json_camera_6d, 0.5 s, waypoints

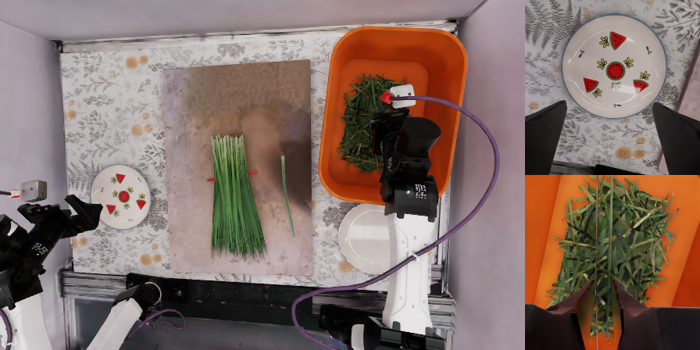R 278 -119 718, 1 -73 69, 98 -13 -15, 19. L -468 85 785, 1 -61 79, 97 -19 -16, 87. Camera 872, -15 8 -99
{"right": {"position": [0.278, -0.119, 0.718], "rotation": [-0.200, -0.673, -0.712, 0.980, -0.132, -0.150], "gripper": 0.019}, "left": {"position": [-0.468, 0.085, 0.785], "rotation": [-0.251, -0.769, -0.587, 0.968, -0.191, -0.162], "gripper": 0.087}}

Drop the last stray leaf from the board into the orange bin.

{"right": {"position": [0.139, -0.014, 0.633], "rotation": [-0.196, -0.768, -0.609, 0.980, -0.139, -0.140], "gripper": 0.020}, "left": {"position": [-0.468, 0.085, 0.786], "rotation": [-0.251, -0.770, -0.587, 0.968, -0.192, -0.162], "gripper": 0.088}}
